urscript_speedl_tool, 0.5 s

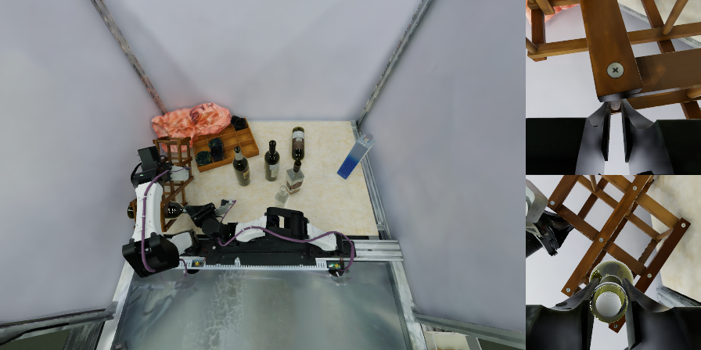R -328 823 283, -64 12 76, -2 99 -17, 28. L -484 742 427, -38 75 54, -3 58 -82, 12. Camera 973, -2 88 47, 100 2 0

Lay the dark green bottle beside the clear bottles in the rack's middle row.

speedl(in_tool([0.002, 0.001, 0.000, 0.00, 0.00, -0.01]), a=5) # right
rq_move(255) # right
speedl(in_tool([0.000, 0.000, 0.000, 0.00, 0.00, 0.00]), a=5) # left
rq_move(255) # left
